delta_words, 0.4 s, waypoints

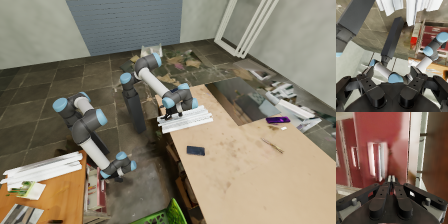R -557 1235 293, -91 27 -31, -25 -96 -8, 1. L -59 809 677, -88 46 8, 8 32 -94, 85. Camera 1336, 0 76 65, 100 0 0

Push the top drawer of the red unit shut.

R left 59 down 5 near 19 tipnear 1 tipleft 4 close 1 L right 0 tipaway 0 open 1
